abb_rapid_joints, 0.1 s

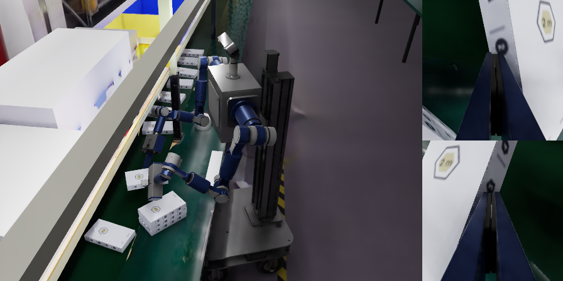R joints -83 104 71 -106 17 77 6, 502 35 132, 43 61 -66, 37 -79 -49, 0. L joints -102 -99 100 -118 -32 103 -21, 499 168 130, 25 -66 -71, -16 -75 64, 0. Torso joints 513. Base. Camera 515 1539 1305, -19 -80 -56, -97 22 0
T_ROB_R: MoveAbsJ [-82.6,103.9,70.6,-105.8,16.9,77.4,6.1], vmax, fine, tool0;
T_ROB_R: g_MoveTo 0.0;
T_ROB_L: MoveAbsJ [-101.8,-98.9,100.0,-118.0,-31.5,103.4,-21.4], vmax, fine, tool0;
T_ROB_L: g_MoveTo 0.0;
Set_torso [512.9];
Set_base [0.0,0.0,0.0];

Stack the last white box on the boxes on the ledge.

T_ROB_R: MoveAbsJ [-79.8,105.8,69.3,-99.9,19.0,76.5,3.1], vmax, fine, tool0;
T_ROB_L: MoveAbsJ [-97.5,-97.5,94.9,-124.3,-33.8,104.2,-21.6], vmax, fine, tool0;
Set_base [0.0,0.1,0.0];
